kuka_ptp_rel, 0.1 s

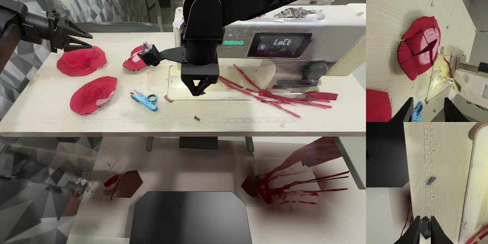R joints -109 14 116 -107 -103 2 65, 458 -1 137, -2 1 -100, 100 -4 -2, 10. L joints 56 -47 -39 60 116 18 -77, 681 334 125, 29 -80 -53, 18 -50 85, 30. Torso joints 120. Base. Camera 219 27 399, 50 1 -86, 0 -100 -1

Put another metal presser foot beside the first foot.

R: PTP_REL {A1 3.53, A2 -0.38, A3 -0.78, A4 0.90, A5 1.80, A6 -0.65, A7 0.43}
R: GRIP(3.6)
L: GRIP(30.3)
